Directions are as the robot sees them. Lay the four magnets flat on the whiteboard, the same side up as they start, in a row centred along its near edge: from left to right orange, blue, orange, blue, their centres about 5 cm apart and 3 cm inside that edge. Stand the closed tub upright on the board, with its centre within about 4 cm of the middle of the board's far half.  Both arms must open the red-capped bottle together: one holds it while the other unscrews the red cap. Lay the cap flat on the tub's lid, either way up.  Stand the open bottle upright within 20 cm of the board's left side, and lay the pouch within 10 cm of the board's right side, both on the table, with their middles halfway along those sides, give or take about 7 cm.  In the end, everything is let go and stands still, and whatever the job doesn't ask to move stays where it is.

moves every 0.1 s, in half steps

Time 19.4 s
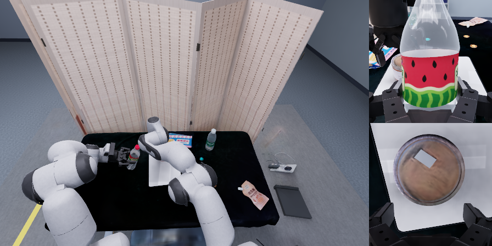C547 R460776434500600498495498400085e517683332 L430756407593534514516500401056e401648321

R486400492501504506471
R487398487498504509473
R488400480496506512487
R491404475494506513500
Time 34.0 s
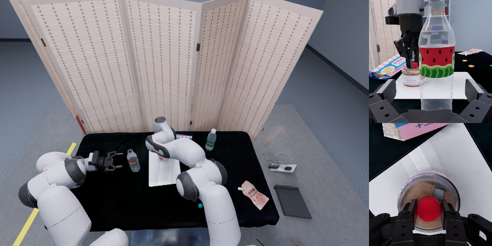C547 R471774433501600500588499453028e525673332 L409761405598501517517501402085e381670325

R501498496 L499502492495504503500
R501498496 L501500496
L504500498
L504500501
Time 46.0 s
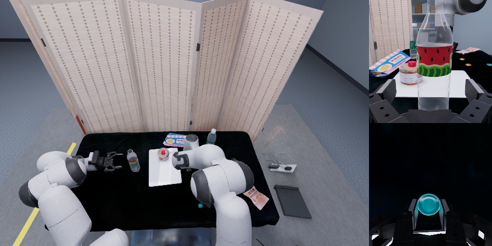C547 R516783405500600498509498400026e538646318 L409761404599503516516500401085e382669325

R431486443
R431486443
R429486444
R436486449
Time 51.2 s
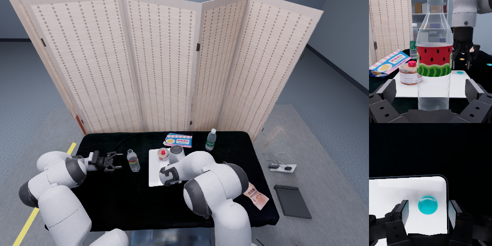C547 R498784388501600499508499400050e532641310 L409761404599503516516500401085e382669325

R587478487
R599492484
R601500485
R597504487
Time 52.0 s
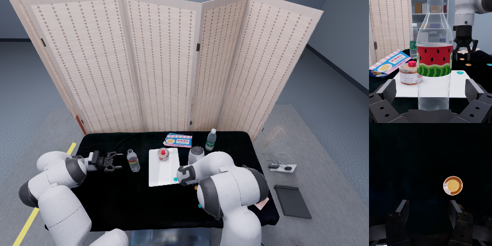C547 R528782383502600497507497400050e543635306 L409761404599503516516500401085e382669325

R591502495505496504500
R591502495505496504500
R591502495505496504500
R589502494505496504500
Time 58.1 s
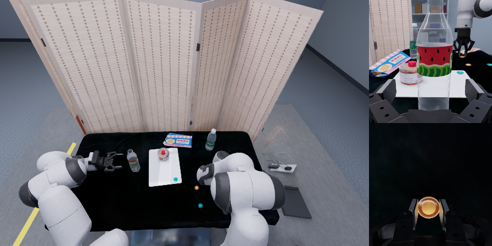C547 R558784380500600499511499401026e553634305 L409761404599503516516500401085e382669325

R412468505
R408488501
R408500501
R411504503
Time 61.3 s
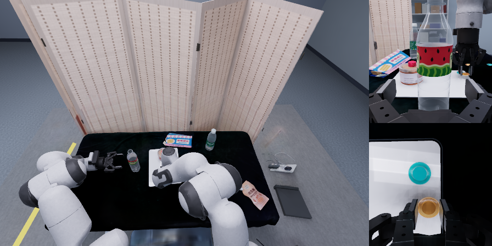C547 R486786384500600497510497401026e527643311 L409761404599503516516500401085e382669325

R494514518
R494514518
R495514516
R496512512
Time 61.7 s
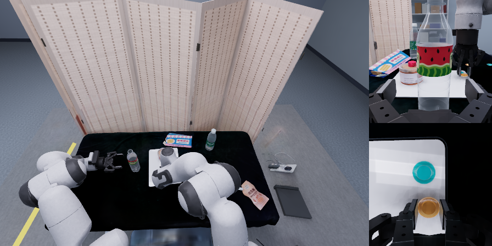C547 R485787385501600499510499400026e527644312 L409761404599503516516500401085e382669325

R498508506
R500502503
R502498501
R503494500
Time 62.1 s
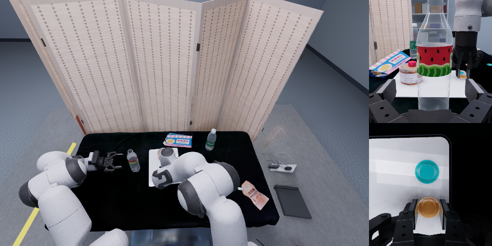C547 R485788386501600499510499400026e527645313 L409761404599503516516500401085e382669325

R503494500
R501494498
R501494496
R501496496
R501496496
R502496497
R502496497
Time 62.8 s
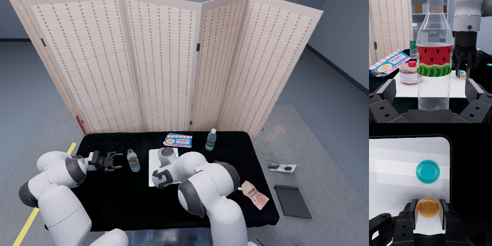C547 R485788386500600499509499400026e527645313 L409761404599503516516500401085e382669325

R502496497500500500524
R502496497500500500524
R502496497500500500524
R502498497500500500514
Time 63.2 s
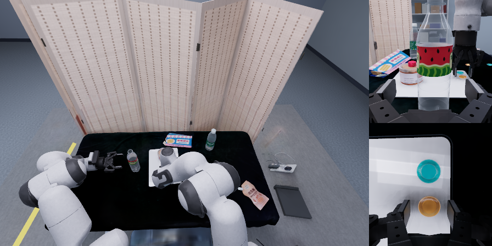C547 R485788387500600499509499400048e527645313 L409761404599503516516500401085e382669325

R504498495
R504500495
R504500495
hold
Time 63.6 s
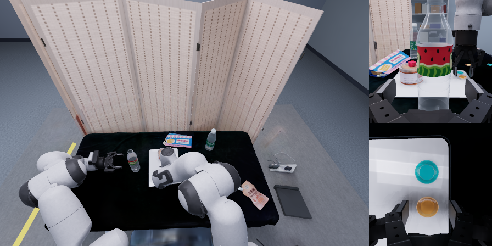C547 R485787386500600499509499400050e527645313 L409761404599503516516500401085e382669325

hold
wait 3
R504482501
R511464499
R537460491
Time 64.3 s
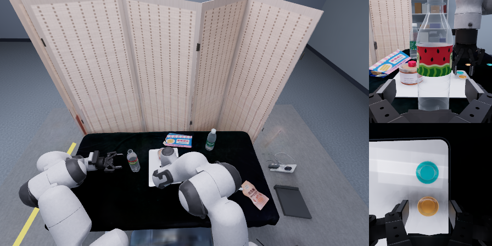C547 R486785386500600500509500400050e528643312 L409761404599503516516500401085e382669325

R562462483
R582476473
R593488469
R594498468
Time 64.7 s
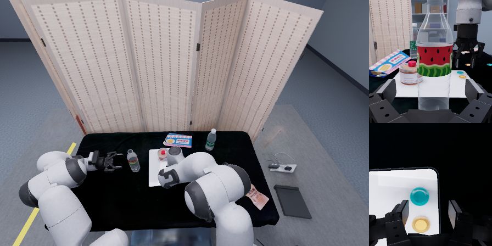C547 R497782384501600500508499400050e533639308 L409761404599503516516500401085e382669325

R590502469
R588502473
R585502473
R587500474
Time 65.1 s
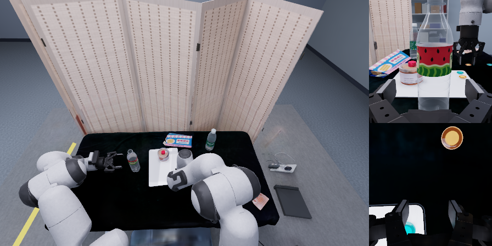C547 R511783380501600499509499400050e538636306 L409761404599503516516500401085e382669325

R587498474
R585498476
R579498478
R558498482
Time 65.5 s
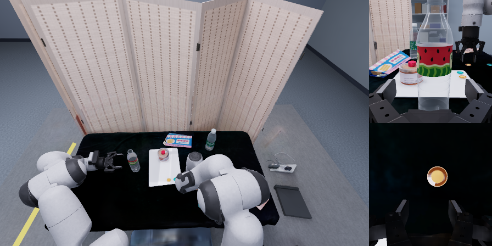C547 R524783376502600499509499400050e543634303 L409761404599503516516500401085e382669325

R544504486
R533510490
R526514493
R524516496
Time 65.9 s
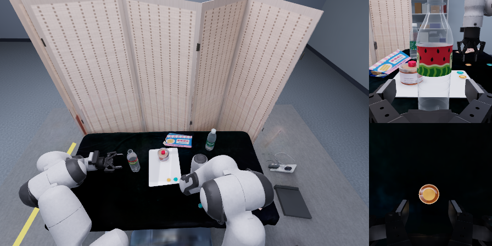C547 R530784374502600499509499400050e545633303 L409761404599503516516500401085e382669325

R517518498
R510520503
R506524505
R502528507
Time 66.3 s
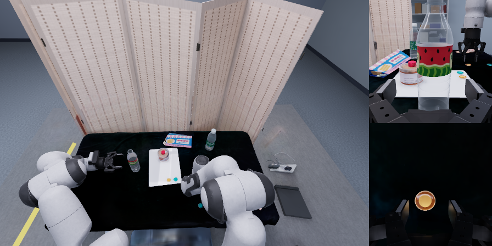C547 R532785373502600500509499400050e545633303 L409761404599503516516500401085e382669325

R502534507
R504532508
R503528510
R503522510
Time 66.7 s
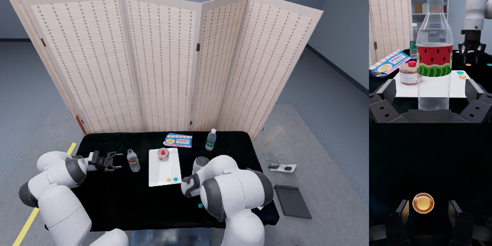C547 R532787372501600500509499400050e545634305 L409761404599503516516500401085e382669325

R501518511
R501516511
R500516513
R501514511
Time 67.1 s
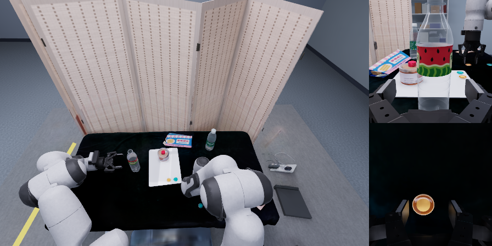C547 R532788372501600500509500400050e545635305 L409761404599503516516500401085e382669325

R499512512
R497508510
R497504508
R498500503
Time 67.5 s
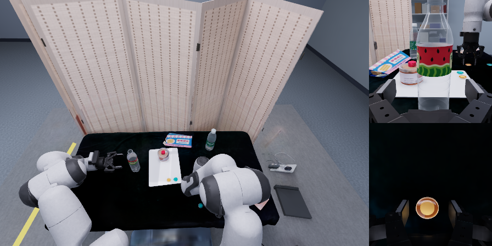C547 R532790374500600499509499400050e545636307 L409761404599503516516500401085e382669325

hold
R498496499
R500496497
R498496496
R500496497
R500496497
R500496497
R501496498
R501496498
R501496498
R500496497
R500496497
R500496497
R500496497
R500496497
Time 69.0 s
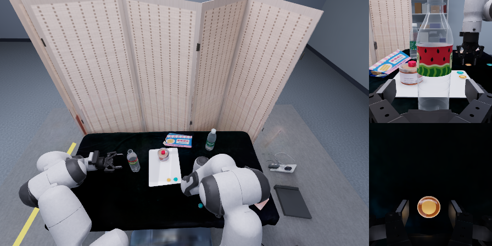C547 R532790374500600500510500400050e545636307 L409761404599503516516500401085e382669325

R501496496498502499462
R501498496498502499462
R502500494498502499464
R501500496497502500478
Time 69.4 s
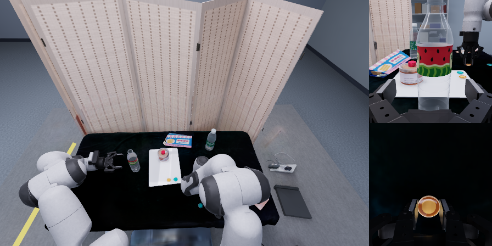C547 R532789374500600500510500400026e544636307 L409761404599503516516500401085e382669325

R501502496497502500485
R500500497498502499485
R500500500500500500485
hold
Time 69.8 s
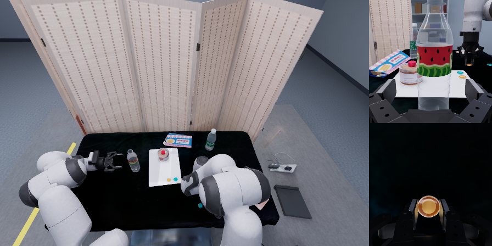C547 R532789374501600499509499400026e544636307 L409761404599503516516500401085e382669325

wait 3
R496480502
R492460501
R469446504
R445440505
R418454507
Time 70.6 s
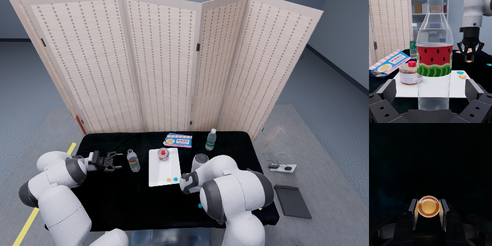C547 R529783374500600499509499400026e544633302 L409761404599503516516500401085e382669325

R403474510
R398492513
R400504518
R403510523
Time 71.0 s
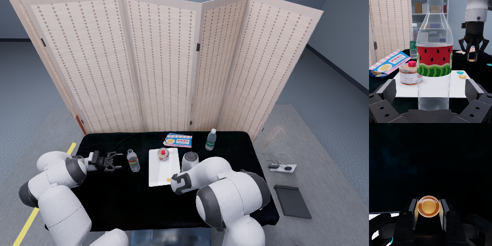C547 R515779374500600500509500400026e541632299 L409761404599503516516500401085e382669325

R405516527
R405522530
R402524530
R401526532
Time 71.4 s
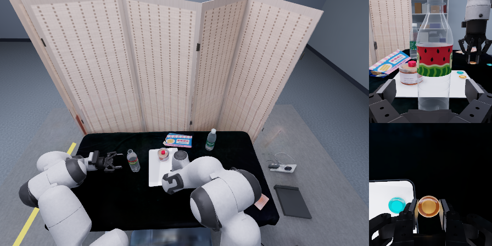C547 R500778375499600499508499400026e536634301 L409761404599503516516500401085e382669325

R401524532
R401524532
R401524532
R401524532
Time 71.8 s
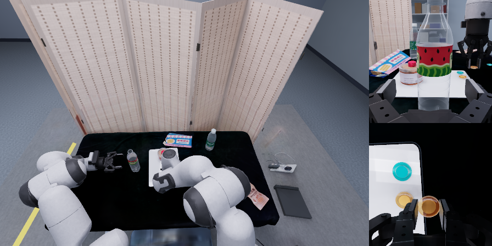C547 R485779377499600499508499400026e530637304 L409761404599503516516500401085e382669325

R400524533
R400524533
R406524532
R426524529
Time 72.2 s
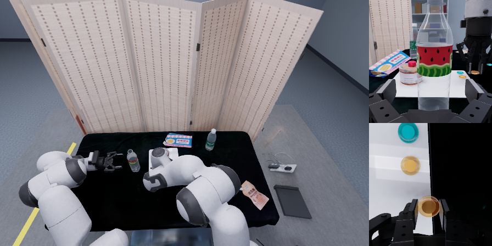C547 R471779379499600499508499400026e525641306 L409761404599503516516500401085e382669325

R441530527
R450532524
R456532524
R459532523
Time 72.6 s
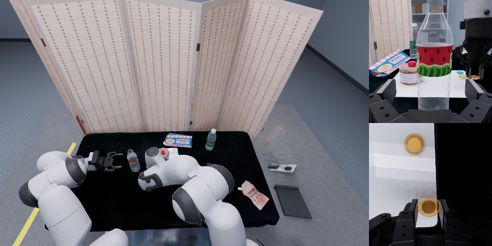C547 R464780380499600499508499400026e522644308 L409761404599503516516500401085e382669325

R468528521
R477530520
R484534518
R486536517
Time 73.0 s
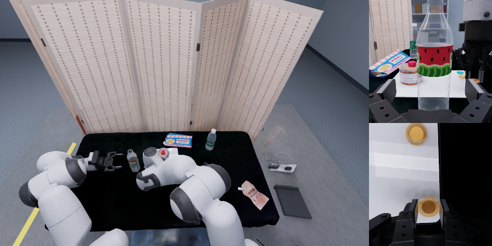C547 R462782380499600498508498400026e520646309 L409761404599503516516500401085e382669325

R488538516
R486540517
R486536517
R486530517
